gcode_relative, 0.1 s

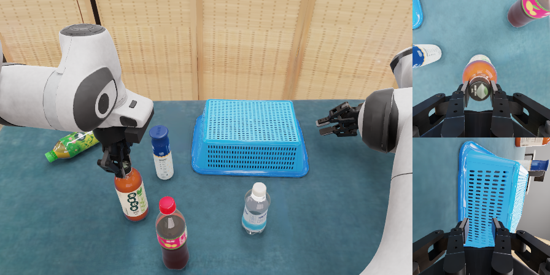R 670 -339 79, 3 89 -45, -6 45 89, 34. L 394 196 192, 0 0 -100, -99 15 0, 28. Camera -81 -26 756, 71 5 -70, 5 -100 -1

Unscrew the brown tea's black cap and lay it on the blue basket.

T1 G91 G1 X-2.9 Y4.7 Z7.5 A0.0 B0.0 C0.0 S35.3
T2 G91 G1 X1.3 Y-2.7 Z12.4 A0.0 B0.0 C0.0 S0.0
